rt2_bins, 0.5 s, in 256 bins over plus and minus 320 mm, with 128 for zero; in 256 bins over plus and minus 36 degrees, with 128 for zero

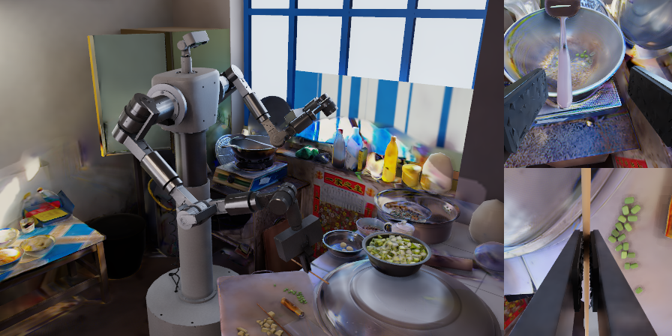R 625 -354 126, 20 17 -96, -58 -77 -26, 3. L 261 635 361, -69 38 -62, 47 88 0, 62. Camera 904 -1674 986, -32 88 -34, 94 34 0

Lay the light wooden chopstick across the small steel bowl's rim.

0 137 182 129 162 101 100 255 128 128 128 128 128 128 88
